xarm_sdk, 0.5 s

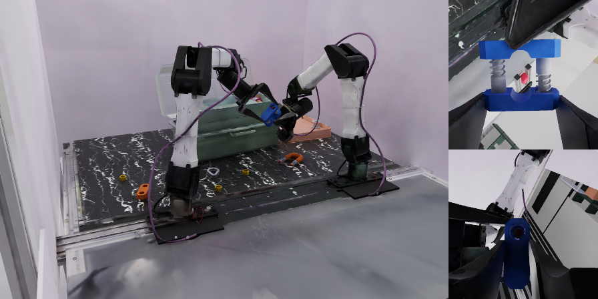R 209 -94 181, -27 92 -27, -84 -36 -41, 26. L 179 -54 226, -32 -68 -66, 0 -69 72, 70. Camera -919 553 583, 86 -35 -37, -38 -93 0
right.set_servo_cartesian([208.8, -94.4, 181.2, -124.1, 60.6, -14.3])
right.set_gripper_position(241)
left.set_servo_cartesian([178.9, -53.9, 226.1, 132.4, 12.5, -13.7])
left.set_gripper_position(658)

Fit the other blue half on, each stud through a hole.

right.set_servo_cartesian([208.5, -94.3, 181.7, -123.6, 60.6, -14.1])
right.set_gripper_position(0)
left.set_servo_cartesian([174.3, -55.9, 228.9, 133.5, 11.4, -13.5])
left.set_gripper_position(266)
